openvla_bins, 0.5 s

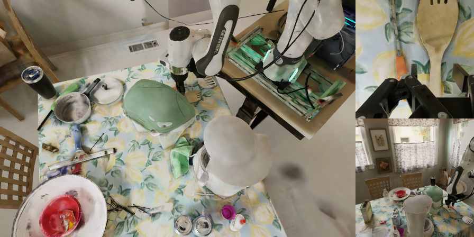R 6 -132 1075, -1 46 89, 20 87 -44, 53. Camera 962, 1 -46 -89

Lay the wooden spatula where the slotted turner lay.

132 136 137 128 128 128 155
